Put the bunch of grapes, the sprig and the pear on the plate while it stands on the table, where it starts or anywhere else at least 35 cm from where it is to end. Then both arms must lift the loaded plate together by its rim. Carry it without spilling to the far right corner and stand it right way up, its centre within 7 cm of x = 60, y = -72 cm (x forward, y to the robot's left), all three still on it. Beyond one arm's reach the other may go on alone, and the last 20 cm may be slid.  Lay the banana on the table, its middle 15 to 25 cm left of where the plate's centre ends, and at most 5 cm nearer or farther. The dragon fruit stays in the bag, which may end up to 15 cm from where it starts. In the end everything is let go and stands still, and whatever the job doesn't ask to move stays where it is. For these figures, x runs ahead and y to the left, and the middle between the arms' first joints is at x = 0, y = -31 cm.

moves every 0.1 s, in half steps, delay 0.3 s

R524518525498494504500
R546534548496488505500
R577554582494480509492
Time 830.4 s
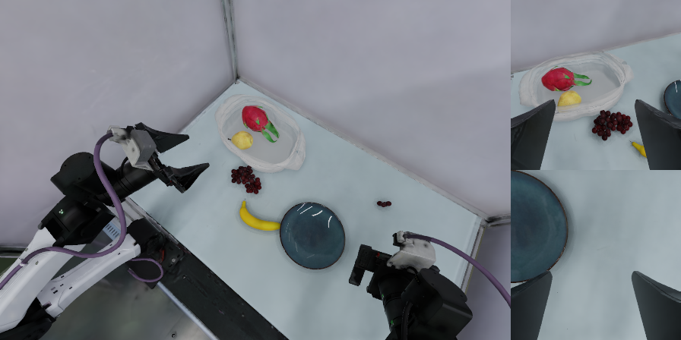C565 R579642252532572561594485469088 L470608315581500559559506420088

R597550612500472507492
R606534635509464506489
R608528644512460503495
R606530641512458506492
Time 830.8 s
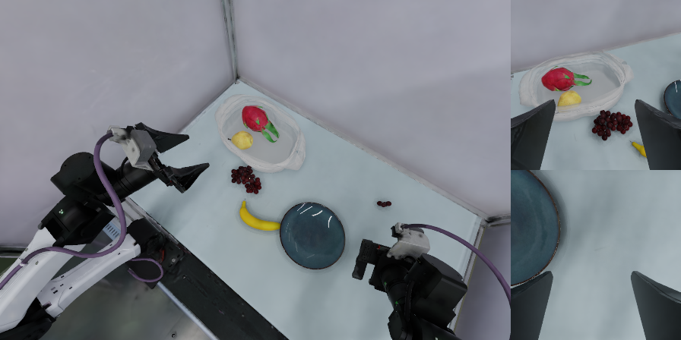C565 R585653256526580554595488472084 L470608315581500559559506420088

R603534638509458506495
R595536624508460507492
R582538606504462509495
R556528578502468509495
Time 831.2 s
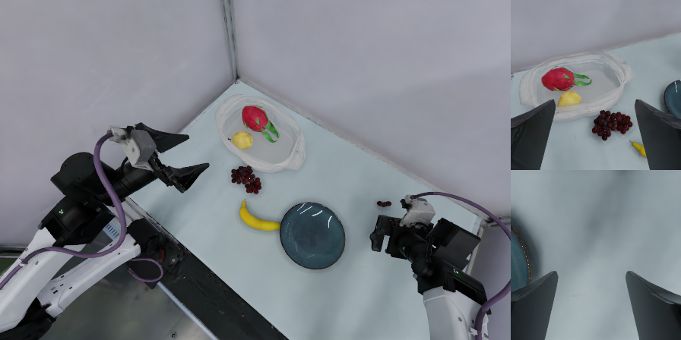C565 R603664275513582556599494485074 L470608315581500559559506420088

R536518558500472510500
R509504528499480508500
R495490514500484507500
R487488500502490506500
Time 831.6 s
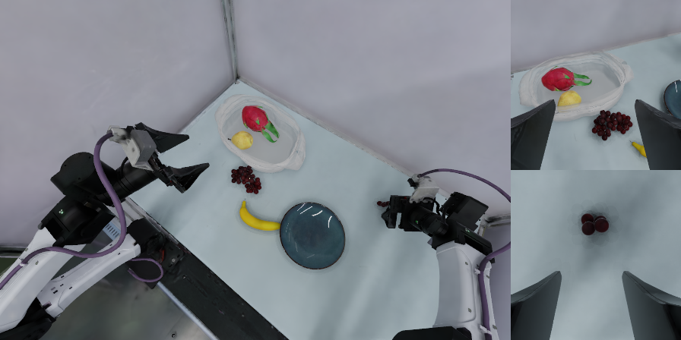C565 R619673291504582557600497498067 L470608315581500559559506420088

R491484502504492505500
R495482506505494504500
R496482505507494502500
R499484506506496501500
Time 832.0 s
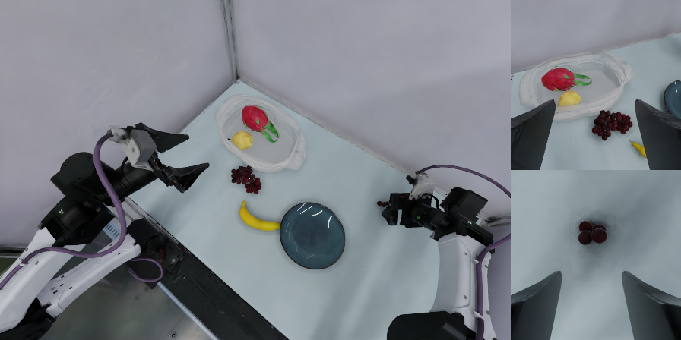C565 R619675293499583556600499504066 L470608315581500559559506420088

R499488506
R501490504
R501490504
R500494503
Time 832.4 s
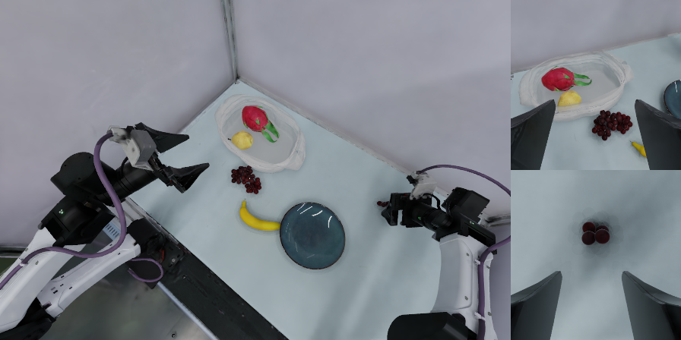C565 R619674293496582557600501506066 L470608315581500559559506420088

R500496500
hold
hold
R499514516
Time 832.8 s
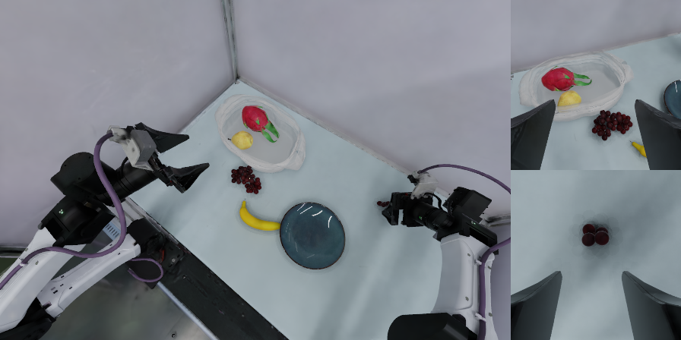C565 R619673294496582558600501506066 L470608315581500559559506420088

R498530531
R501542542
R502560543
R496566541
R496560538
R499546536
R504536532502506499500
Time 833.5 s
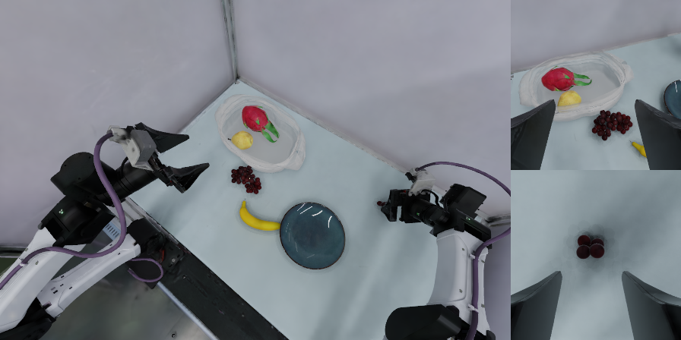C565 R620677298496581558600500507066 L470608315581500559559506420088

R505532524500506497500
R508530517500506497500
R507526512500506497500
R506522511
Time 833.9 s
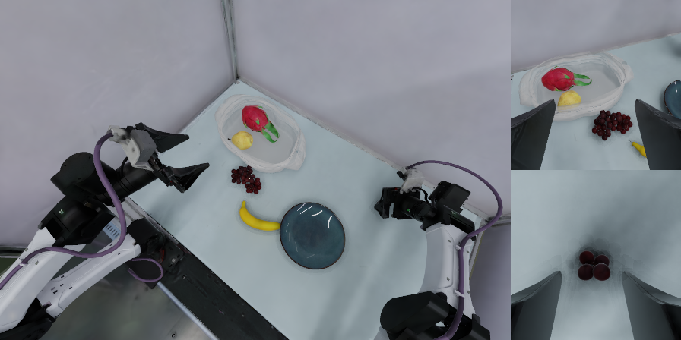C565 R619682301494581558600501508066 L470608315581500559559506420088

R504522509
R502524506497506500500
R501524504496506501500
R500524503496504501500
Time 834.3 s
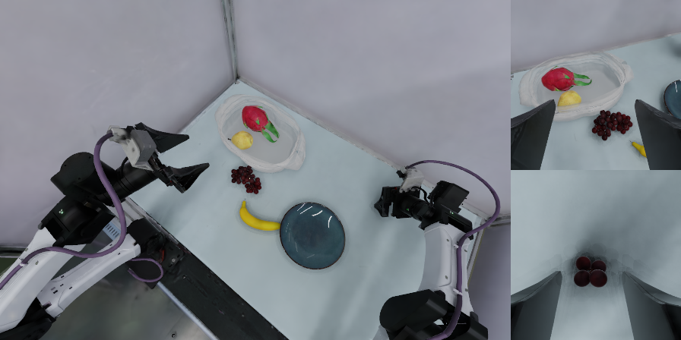C565 R620683303495581559600500508066 L470608315581500559559506420088

R500516503497504500460
R501502504499502498460
R502494503502502499460
R501494502502500499468
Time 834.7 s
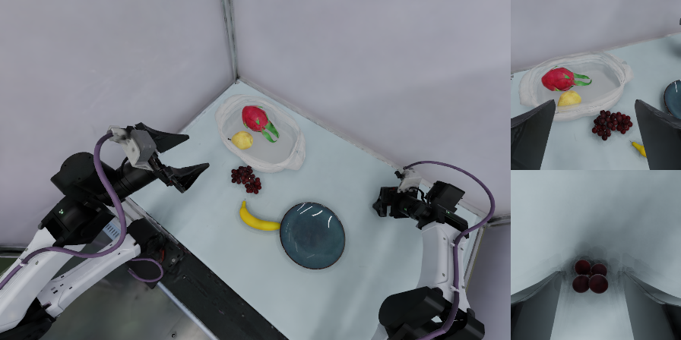C565 R620686303496581558600501506061 L470608315581500559559506420088

R501496502502500499468
R502496499502500499468
hold
hold
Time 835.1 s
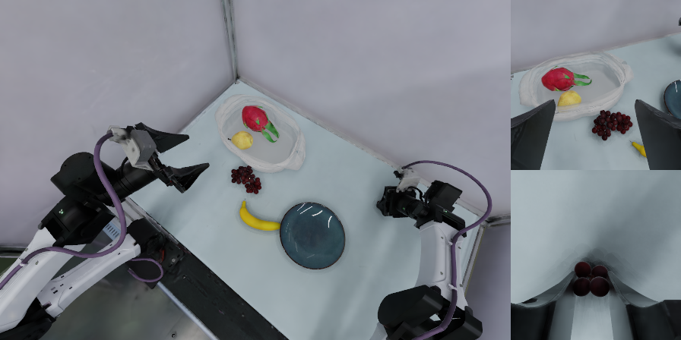C565 R620686303497581558600500505032 L470608315581500559559506420088

R499498496
R499498496
R492466493
R487434490
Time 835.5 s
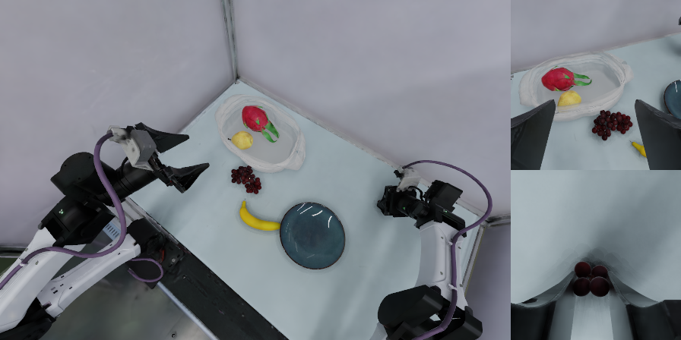C565 R620686304497581559600500505032 L470608315581500559559506420088

R448420464498494501490
R411406444500490500490
R420412453503490498490
R455424486510492493490
R495450516513494490490
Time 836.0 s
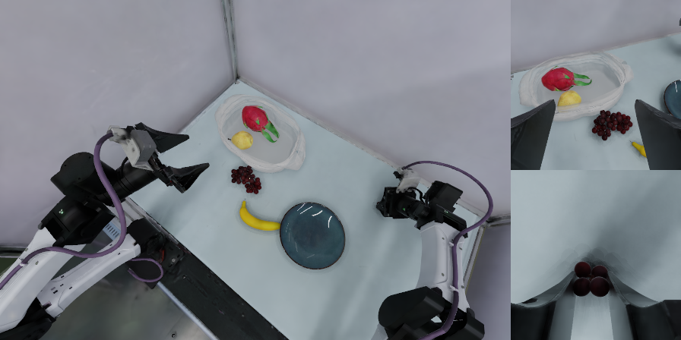C565 R616685300495583556600502505032 L470608315581500559559506420088

R505488506505498496490
hold
hold
R473498480500496500490
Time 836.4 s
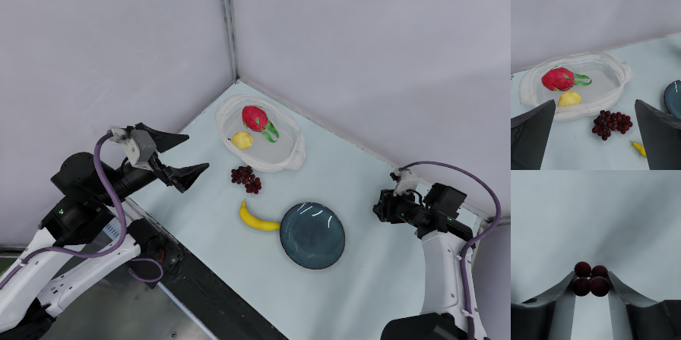C565 R608674297495582558600500509032 L470608315581500559559506420088

R441498462500492500490
R400494437500488500490
R378468437508484497490
R372450446514482492490
R373452448516482491490
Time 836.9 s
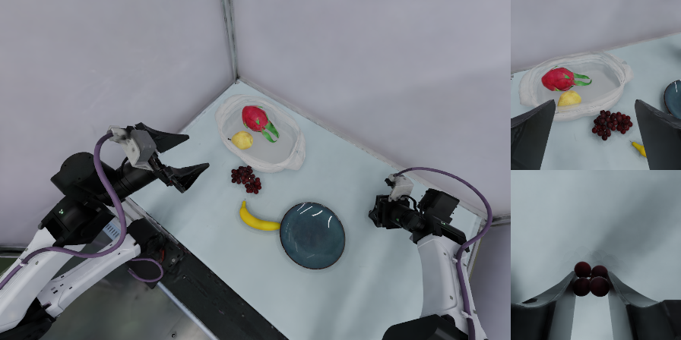C565 R603679291492584554599504509032 L470608315581500559559506420088

R384464452514484492490
R392480449511486494490
R410494457508490497490
R425504464506494498490
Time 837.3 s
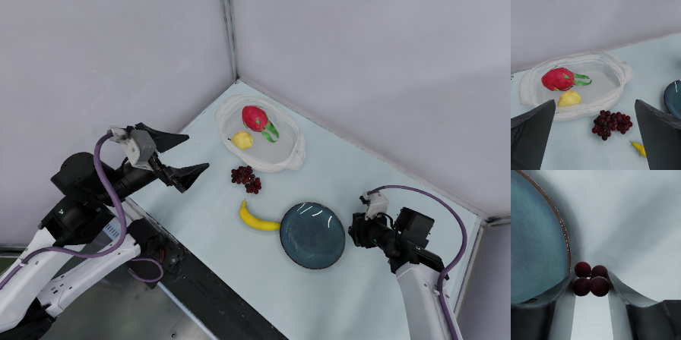C565 R582675278487583554598503519032 L470608315581500559559506420088

R450520480
R469534488
R487534500
R498528507504504499490
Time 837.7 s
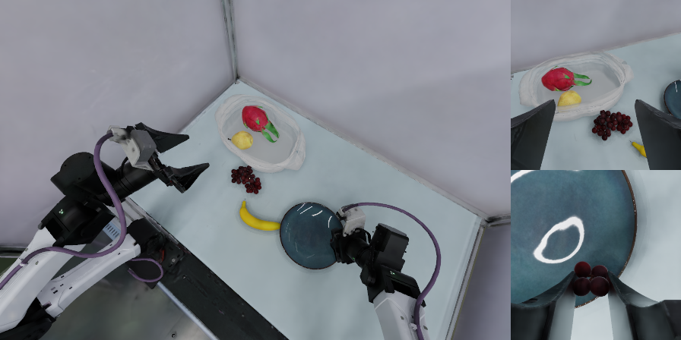C565 R566675269484582555596501527032 L470608315581500559559506420088

R501512514506502498490
R500508513
R498508507
R497510502
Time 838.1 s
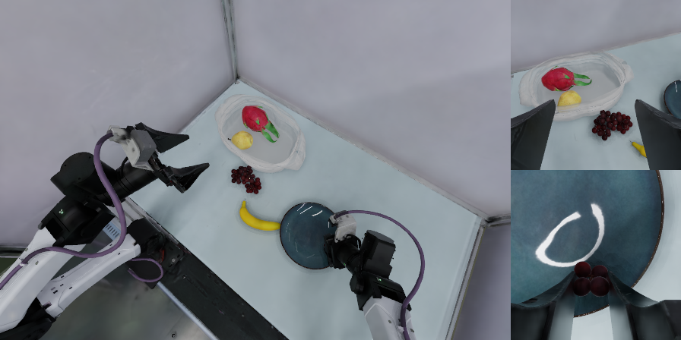C565 R564680267484582556596500527032 L470608315581500559559506420088

R496510501
R496510501
R497510500497502502516
R499510498497502502516
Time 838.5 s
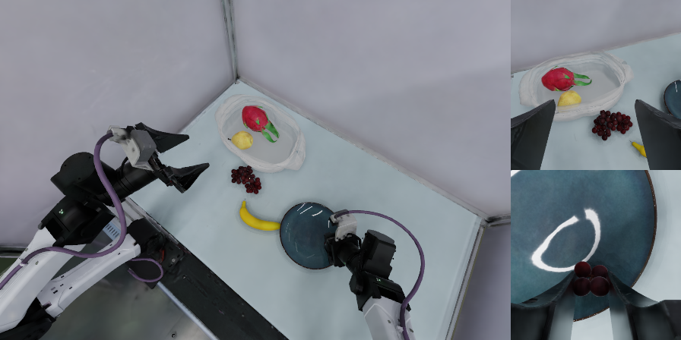C565 R564680269485580558596499527032 L470608315581500559559506420088

R500508497497502502516
R500504497
hold
hold
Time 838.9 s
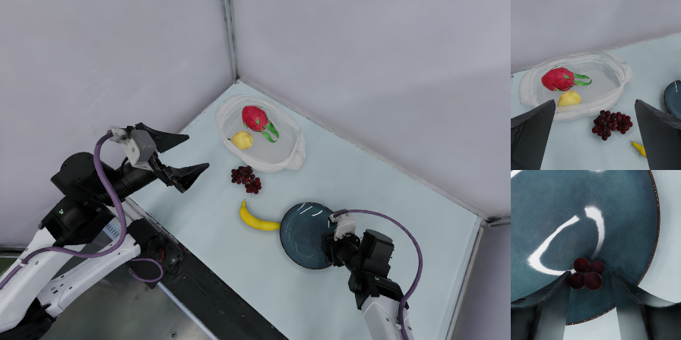C565 R564681269485581557596500527046 L470608315581500559559506420088

hold
hold
R498474484
R497448470500498500500
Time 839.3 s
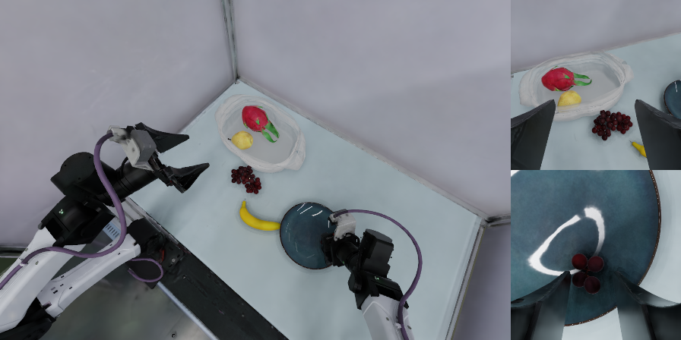C565 R564681269485581557596500526047 L470608315581500559559506420088

R454438499507492500509
R414430535516486498509
R378434574523480498514
R362440596526480498508
R372430613532484499514
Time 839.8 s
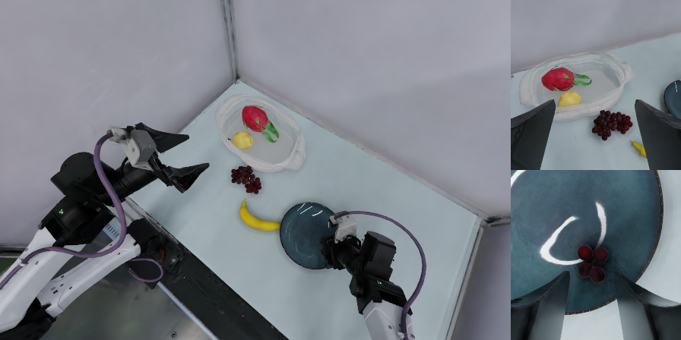C565 R561677267484581557596500527052 L470608315581500559559506420088

R381428624534490499509
R381432624534490499514
R377432622534490499508
R385432616534490499512
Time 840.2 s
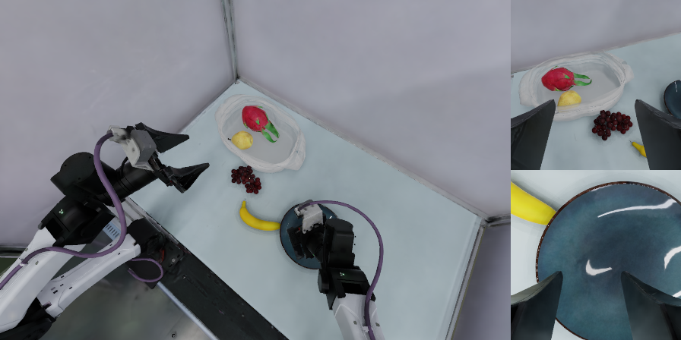C565 R538672277476577559591497541068 L470608315581500559559506420088

R391432612533490500507
R417438592528494501508
R435444576526496501500
R467452552521500502500
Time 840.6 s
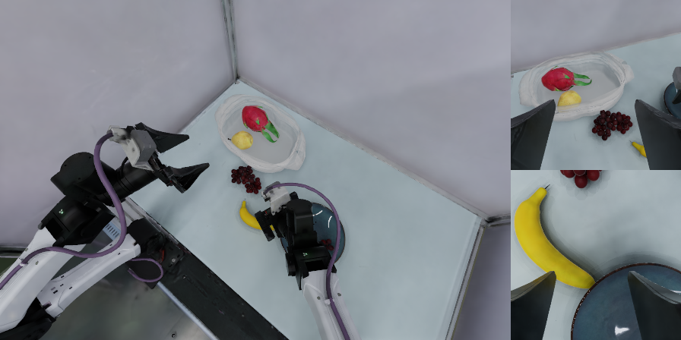C565 R518668292470570565587492549082 L470608315581500559559506420088

R485458536517500502500
R494460529514502502500
R496460528514502502500
R498462527514502502500
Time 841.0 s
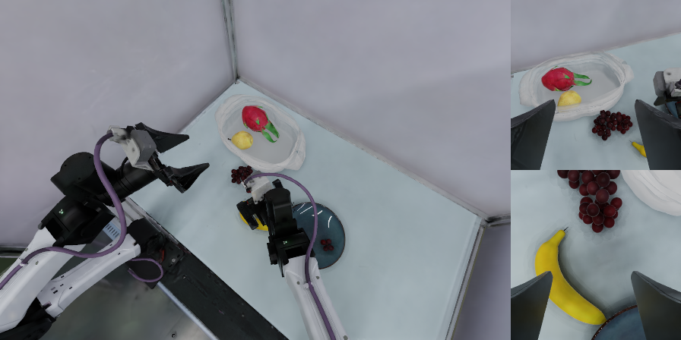C565 R508665300467566568585488552087 L470608315581500559559506420088

R498462527514502502500
R495464524511500502500
R498474517508500501500
R499488508
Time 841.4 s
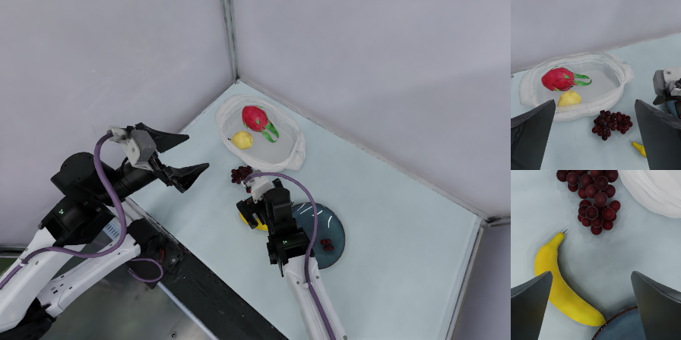C565 R508664301468565569585488551087 L470608315581500559559506420088

hold
R502506496
R502506496
R502506496
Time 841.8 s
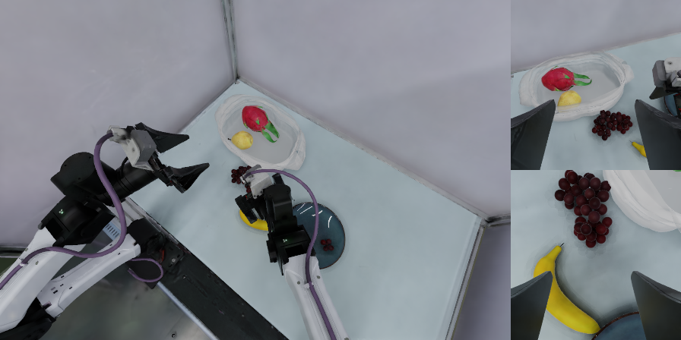C565 R508660304467561572585486551087 L470608315581500559559506420088

R502506496
R501506494
R502506496
R502506496
R502506496
R502506496
R488528517
R473552538
R464572559
R457570572
R458544577508498504500
R462522579514500505500
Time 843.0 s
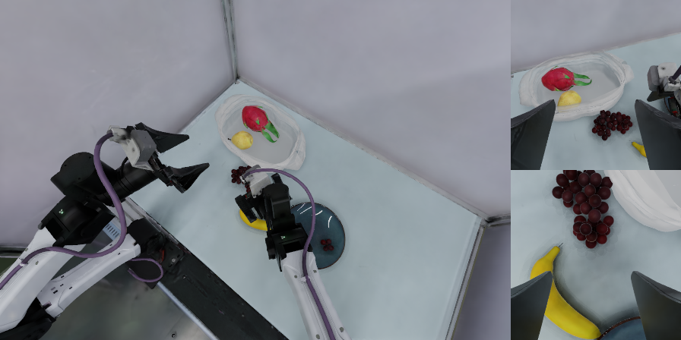C565 R507666306468563571585486551087 L470608315581500559559506420088

R465508574514500505500
R466506568511500504500
R469506556508500504500
R472504549508500504500
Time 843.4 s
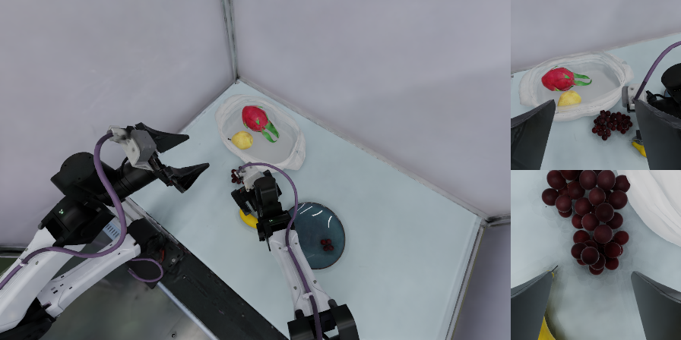C565 R503679315468565569584487552087 L470608315581500559559506420088

R482502536505500504500
R488498531505500504500
R490490523507500502500
R492488516505500504500
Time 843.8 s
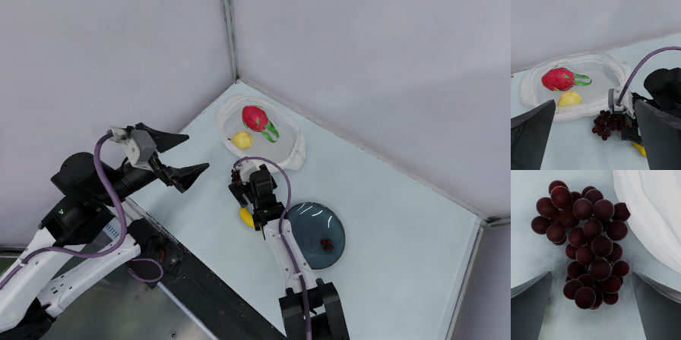C565 R500683322468564570584486552087 L470608315581500559559506420088

R492488513
R492488513
R492490513
R492488513
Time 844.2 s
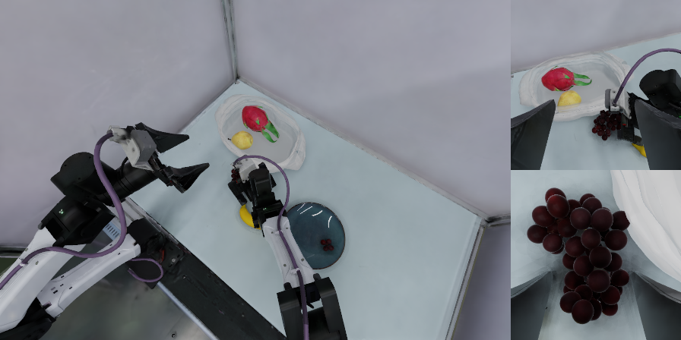C565 R499684324467563570584486552087 L470608315581500559559506420088

R494488512504500502460
R494488509504500502460
R496490505504500502460
R496498501501500502460
R497498500501500502460
R497496500501500502460
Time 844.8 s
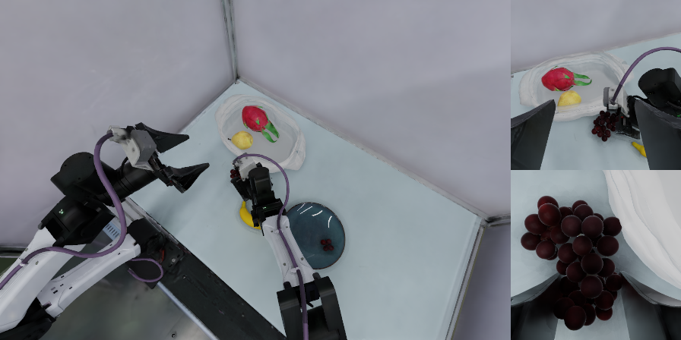C565 R499683325468562572585485551059 L470608315581500559559506420088

R497496500
hold
R501468492
R504440485
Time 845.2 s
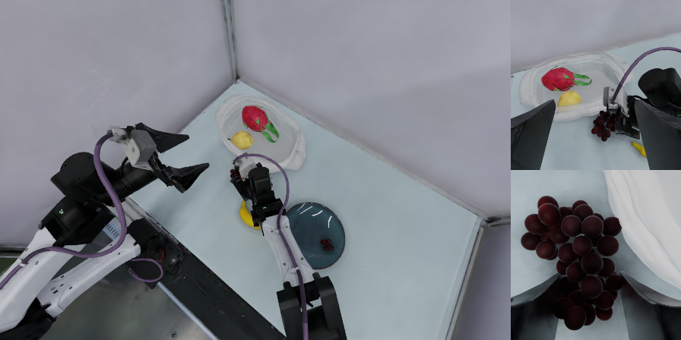C565 R499683325468561572585486550058 L470608315581500559559506420088

R523432440500492500490
R542424399500484500490
R539426408503484500490
R524432452508486501490
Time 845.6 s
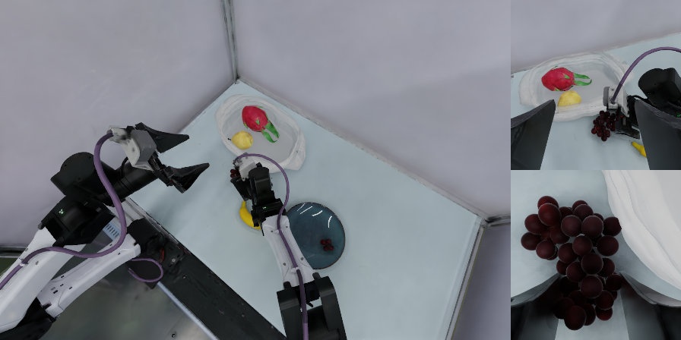C565 R499683325468562572585486550058 L470608315581500559559506420088

R512450496512492499490
R506480495505492496490
R506488491502494496490
R506488491
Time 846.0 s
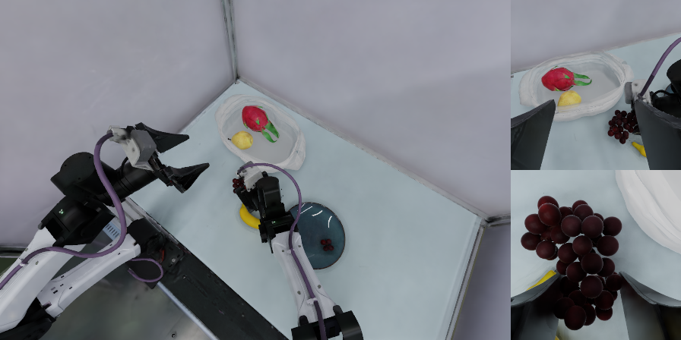C565 R503675314464562570583487554058 L470608315581500559559506420088

R507488492
R506484495
R503486498
R503494498
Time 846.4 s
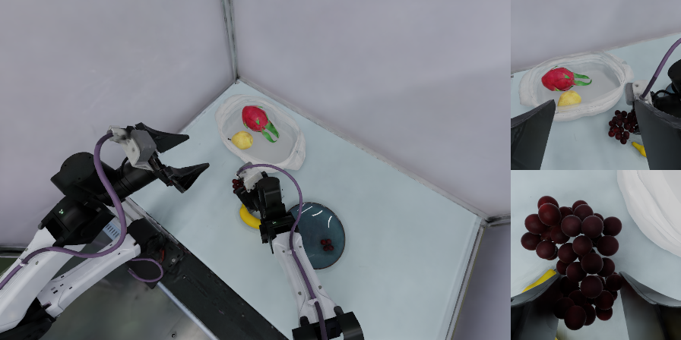C565 R503675313463562569581486556058 L470608315581500559559506420088

R502506496
R501512494
R500510497
R499508498
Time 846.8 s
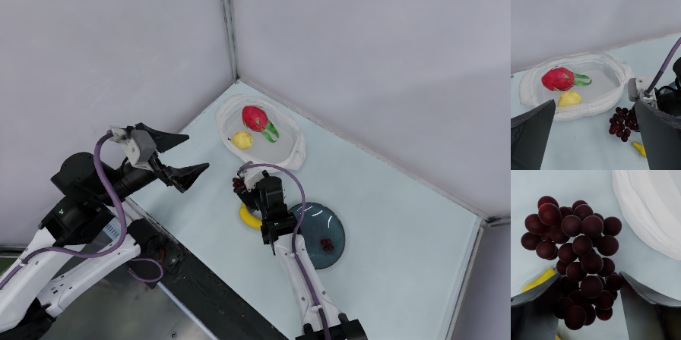C565 R503672313463560570581485556058 L470608315581500559559506420088

R500504500
hold
hold
R498504501
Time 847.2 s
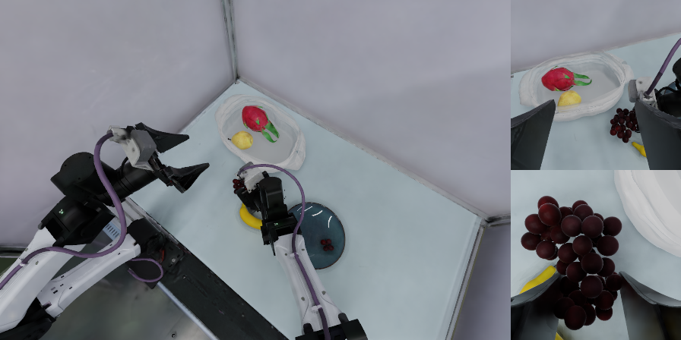C565 R503673312463561570581485557058 L470608315581500559559506420088

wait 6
R530500487500496500490 L503536508492498513500
R561496474500490500490 L508572517486496528500
R601492452500482500490 L520612547476496551500
R628470444504476499490 L530638573466496568500
R633452440510470500490 L542622606463500578500
R624450435510464500490 L547582622468502577500
R610466427507458500490 L549530636474508569500
R604484419503456500490 L548510641476510565500
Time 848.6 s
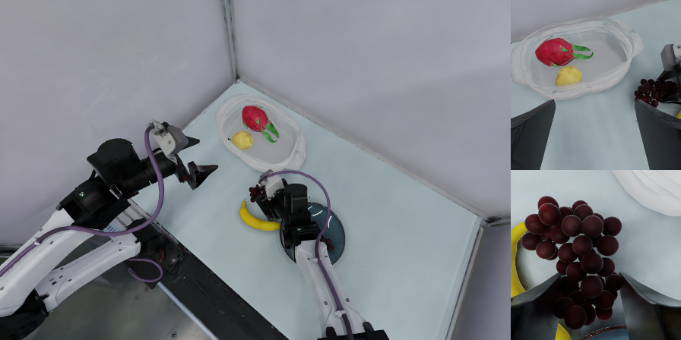C565 R521676306462564566580488559058 L474625322577528558558508419088

R592494419498456501490 L540518630474516565500
R580496420498456501490 L532546616466520571500
R557498432500460503490 L515598584455526576500
R542496449504462505490 L500630560450528580500
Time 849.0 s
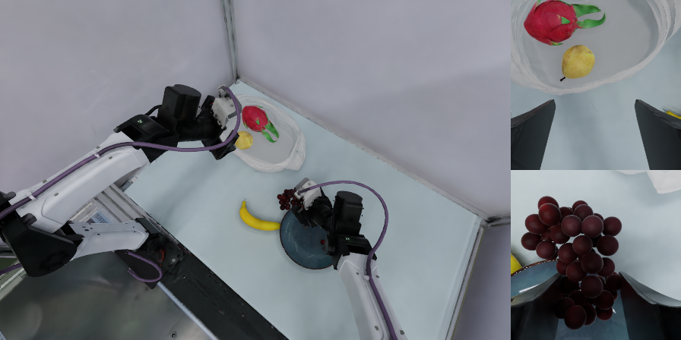C565 R544670298456562564574484566058 L486634345561564547552513415088

R516512468505468506490 L481642524450528573500
R499534478503476508490 L470634503454526565500
R485546486499482508490 L461600482462522549500
R479546488497486510490 L466566478470518537500
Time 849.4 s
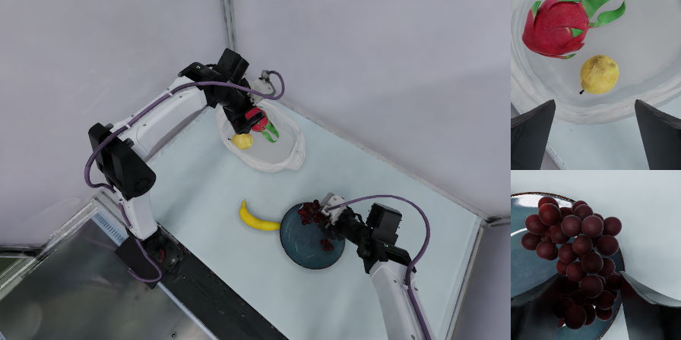C565 R559671289450564559565483574058 L495648365540587528537512408088

R480534490497490510490 L469526476481512522500
R480524490498492511490 L478500481490508513500
R481516492498492511490 L480488483493504508500
R481514492498492511490 L485486486495502506500
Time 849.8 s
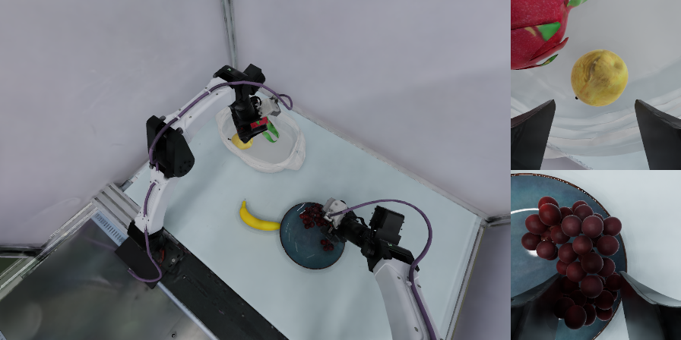C565 R560675288447564556561482577058 L494666367521597508527503404088

R481516492498492511490 L487486490
R480516490496492511490 L490488490
R483514490497494510526 L490496490
R488510491498496507526 L492500493
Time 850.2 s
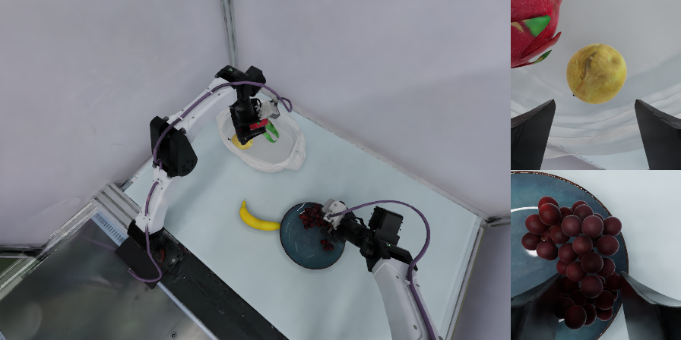C565 R560676288447563556560482578058 L492667366518598506525501403088

R492504493498498504525 L498500497
R496502495
R499502496
R502504496
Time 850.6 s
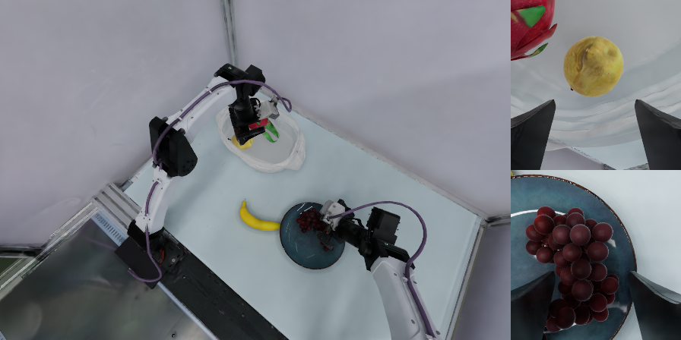C565 R558677287443561554559484579082 L491665365516599504524500403088

R502504496
R502504496
R502504496
R502502496
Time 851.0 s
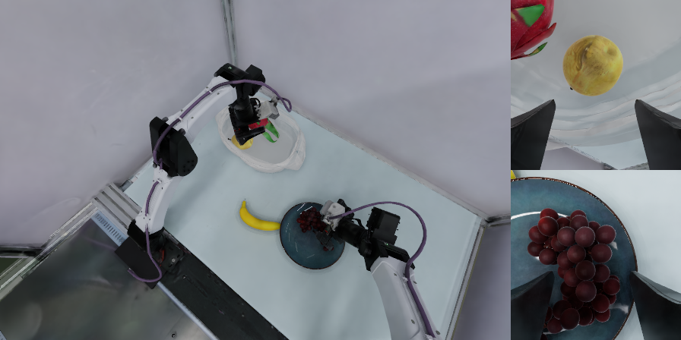C565 R557677287442561554558484580083 L491665365516599504524500403088

hold
hold
hold
hold
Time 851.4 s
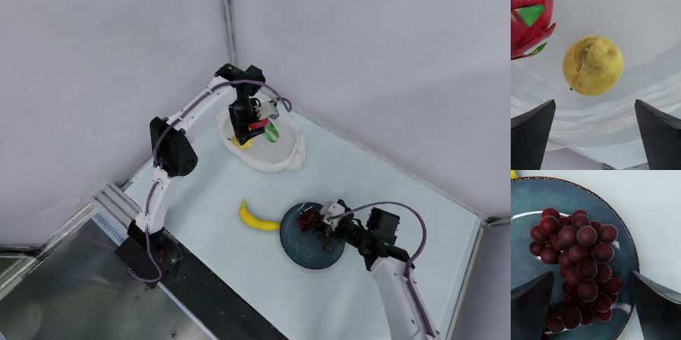C565 R557677287442561554558485580083 L491666365516599504524500403088

hold
R522480483
R541460464
R551446444495510504500
R554430435494518509500
R530430437490534523493
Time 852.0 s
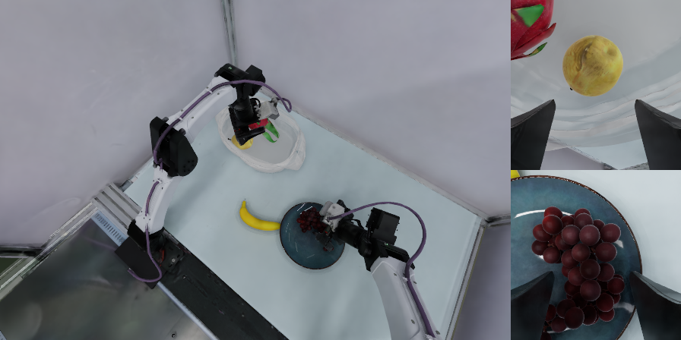C565 R558678285442562553558487580083 L491666365516599504524500403088

R506448438481548534493
R488470434473560548489 L503522500502504499500
R486480438471568554493 L504546499502506499500
R495476446475572556490 L507562500500506500500
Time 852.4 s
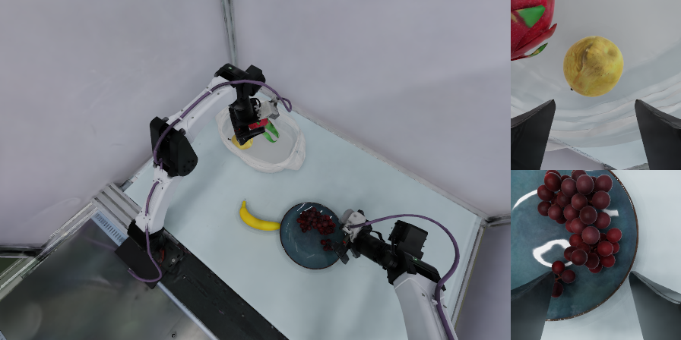C565 R567672275446563556568493573080 L491666365516599504524500403088

R501472452478576557494 L511550504503506498500
R504470455480576557490 L518528514510504493500
R500470457482574559493 L516532508508504494500
R500470457484574559490 L511530502
